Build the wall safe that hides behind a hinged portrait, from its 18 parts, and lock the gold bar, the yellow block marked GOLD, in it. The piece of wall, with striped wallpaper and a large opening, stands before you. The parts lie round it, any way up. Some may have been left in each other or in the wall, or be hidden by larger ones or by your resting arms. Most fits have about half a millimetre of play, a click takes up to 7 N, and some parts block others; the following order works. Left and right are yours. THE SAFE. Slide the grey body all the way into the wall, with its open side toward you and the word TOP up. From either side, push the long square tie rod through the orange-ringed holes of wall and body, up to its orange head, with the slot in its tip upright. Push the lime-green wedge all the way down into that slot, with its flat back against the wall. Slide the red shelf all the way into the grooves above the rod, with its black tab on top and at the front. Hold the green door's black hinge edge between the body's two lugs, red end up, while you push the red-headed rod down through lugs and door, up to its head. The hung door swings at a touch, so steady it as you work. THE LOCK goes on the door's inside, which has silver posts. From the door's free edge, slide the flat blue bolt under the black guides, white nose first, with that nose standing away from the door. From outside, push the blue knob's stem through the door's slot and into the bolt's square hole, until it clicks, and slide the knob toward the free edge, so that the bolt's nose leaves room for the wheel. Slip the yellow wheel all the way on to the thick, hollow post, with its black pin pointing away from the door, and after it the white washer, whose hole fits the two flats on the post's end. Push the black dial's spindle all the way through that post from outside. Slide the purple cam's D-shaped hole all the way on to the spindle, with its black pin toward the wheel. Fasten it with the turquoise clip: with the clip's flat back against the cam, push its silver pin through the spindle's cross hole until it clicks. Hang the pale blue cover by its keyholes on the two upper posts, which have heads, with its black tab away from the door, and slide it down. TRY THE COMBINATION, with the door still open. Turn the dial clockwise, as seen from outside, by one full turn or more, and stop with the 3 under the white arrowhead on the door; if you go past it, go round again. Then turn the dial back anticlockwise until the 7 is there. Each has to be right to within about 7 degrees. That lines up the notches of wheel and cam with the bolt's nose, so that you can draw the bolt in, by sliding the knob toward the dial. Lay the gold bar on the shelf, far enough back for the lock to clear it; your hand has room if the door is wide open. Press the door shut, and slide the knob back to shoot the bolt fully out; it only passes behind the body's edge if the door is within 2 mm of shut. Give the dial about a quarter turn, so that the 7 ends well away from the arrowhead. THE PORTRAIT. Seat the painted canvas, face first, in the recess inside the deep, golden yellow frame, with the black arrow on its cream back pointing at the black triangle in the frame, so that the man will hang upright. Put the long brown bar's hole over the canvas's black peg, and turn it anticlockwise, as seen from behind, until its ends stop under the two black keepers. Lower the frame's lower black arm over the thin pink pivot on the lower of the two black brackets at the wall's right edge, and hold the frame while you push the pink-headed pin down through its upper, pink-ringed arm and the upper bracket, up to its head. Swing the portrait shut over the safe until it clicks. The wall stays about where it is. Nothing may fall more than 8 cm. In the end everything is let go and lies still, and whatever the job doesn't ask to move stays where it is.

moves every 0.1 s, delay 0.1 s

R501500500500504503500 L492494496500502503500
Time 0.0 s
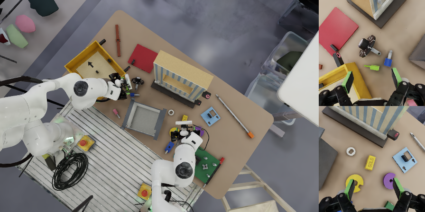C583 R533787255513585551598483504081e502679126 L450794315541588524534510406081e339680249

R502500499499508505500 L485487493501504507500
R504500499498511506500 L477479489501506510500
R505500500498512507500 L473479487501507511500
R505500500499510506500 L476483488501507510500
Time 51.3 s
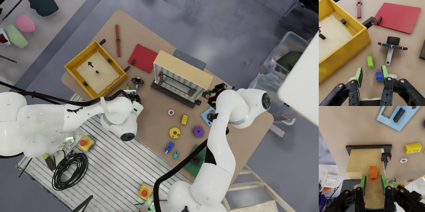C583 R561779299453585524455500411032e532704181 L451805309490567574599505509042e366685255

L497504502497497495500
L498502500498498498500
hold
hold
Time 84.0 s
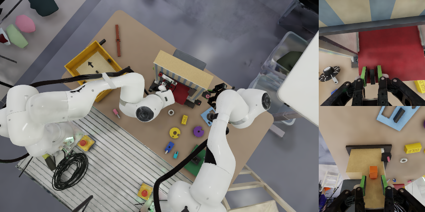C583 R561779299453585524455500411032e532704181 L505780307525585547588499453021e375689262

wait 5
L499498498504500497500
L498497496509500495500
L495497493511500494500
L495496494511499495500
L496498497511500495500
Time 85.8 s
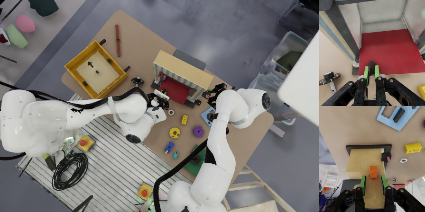C583 R561779299453585524455500411032e532704181 L503779302538561570588500453011e372687258

L499501500500500500490
L499501500500500500490
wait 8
L501500502
L502499504499500499490
L506499510
L509499515
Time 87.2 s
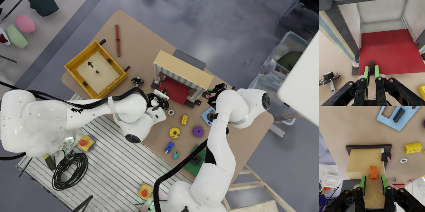C583 R561779299453585524455500411032e532704181 L503779302538561569588499453010e372687258

L511499521
L514499525
L511500521
L500500500
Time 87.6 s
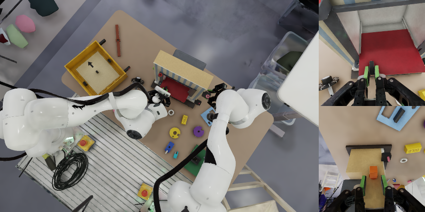C583 R561779299453585524455500411032e532704181 L505779306539562569588498453011e374688259

L500500500
L496500494
hold
L497500495
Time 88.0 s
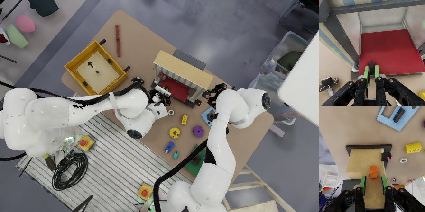C583 R561779299453585524455500411032e532704181 L505779307539561569588498452010e374688259

L497500495
L498499498499499501490
L500498502
L502498506
L504498510
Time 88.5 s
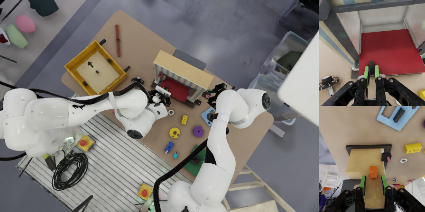C583 R561779299453585524455500411032e532704181 L505779306538562569588498453010e374688259

L507498514
L508498516
L508498516
L507498515
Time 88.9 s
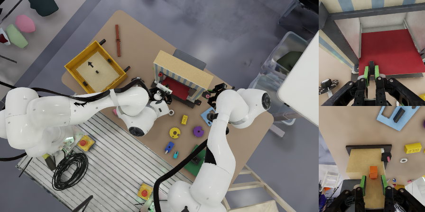C583 R561779299453585524455500411032e532704181 L506779310538562568588498453010e375689260

L507499515
L507499515
L505499511
L504499509
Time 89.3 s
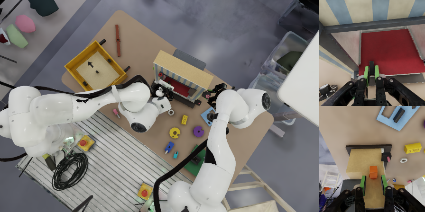C583 R561779299453585524455500411032e532704181 L509779314538562568588498453010e377690262

L504499509
L505499512
L505499511
L504499509
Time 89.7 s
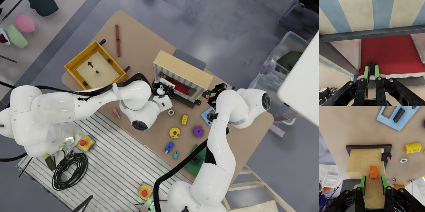C583 R561779299453585524455500411032e532704181 L510779316538562569588498453010e378691263

L503499508
L503499508
L503499507
L502499506
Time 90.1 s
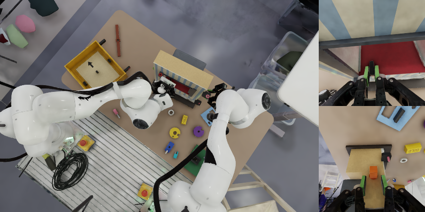C583 R561779299453585524455500411032e532704181 L511779317538562569588498453010e379691263

L501499505
L501499504
L501499504
L501499504
L501499504
L501499504
L501499504
L500499503
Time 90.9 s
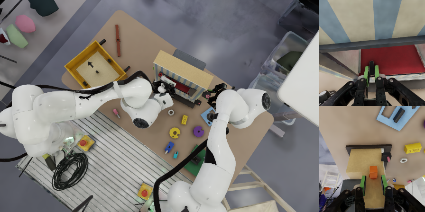C583 R561779299453585524455500411032e532704181 L511779318538562569588498453010e379692264

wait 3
L499499500
L498499498
L497499496
L496499495
L497499497
L498499500
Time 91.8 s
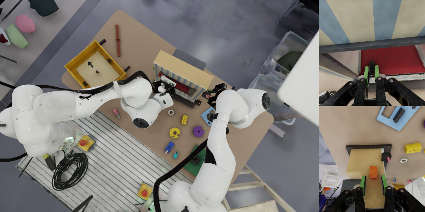C583 R561779299453585524455500411032e532704181 L511779318538562569588498453010e379692264

L500499503
L501499505
L501499505
L501499504
L500499502
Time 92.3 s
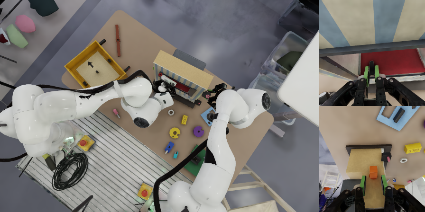C583 R561779299453585524455500411032e532704181 L511779319538562569588498453010e380692264

L499499502
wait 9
L500499503
L501499505
L501499504
L500499503
L500499503
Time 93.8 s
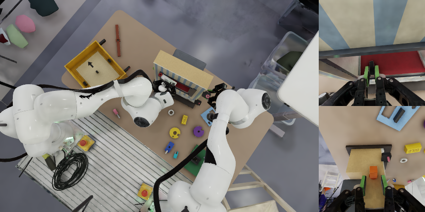C583 R561779299453585524455500411032e532704181 L512779319538562569588498453010e380692264

L500499503
L500499503
L500499503
L500499503
L500499503
L500499503
L500499503
L500499503
L500499503
L500499503
L500499503
L500499502
L500499502500500500514
L500499502500500500512
L500499502500500500512
L501499498
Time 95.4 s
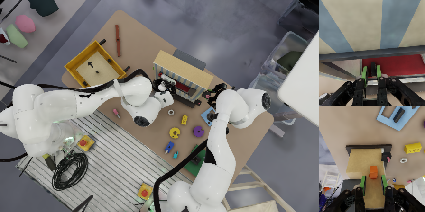C583 R561779299453585524455500411032e532704181 L511779320537562569588499453020e380692264

L502499495
L501499497
hold
hold
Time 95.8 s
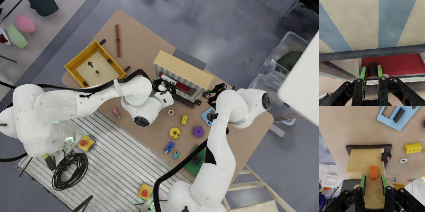C583 R561779299453585524455500411032e532704181 L511779320538562569588498453023e379692264

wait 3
L497495495
L495491490
L489483482
L486479477
L494492474499498501500
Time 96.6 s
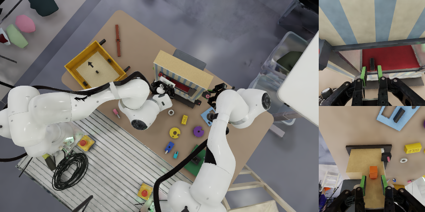C583 R561779299453585524455500411032e532704181 L509774314538562568588498453023e377690262

L505509475498497501500
L514521475498497502500
L515518474499497501500
L512511475500497501500
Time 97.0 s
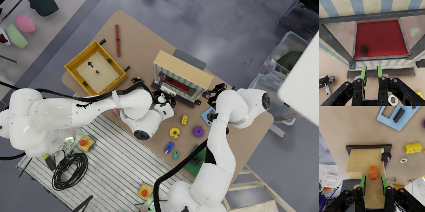C583 R561779299453585524455500411032e532704181 L511777303535565568590498456023e378690259

L511513473500497501535
L512516473499497501535
L513514474499498500533
L513514475499497500525
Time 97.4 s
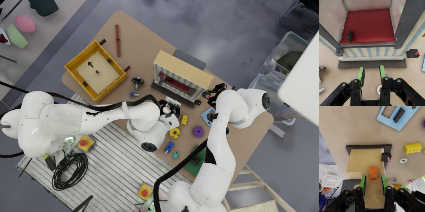C583 R561779299453585524455500411032e532704181 L515783291532566568591498459037e385694257

L512514475499497501516
L512515474499498501508
L513515473499498501500
L513515474499497501500
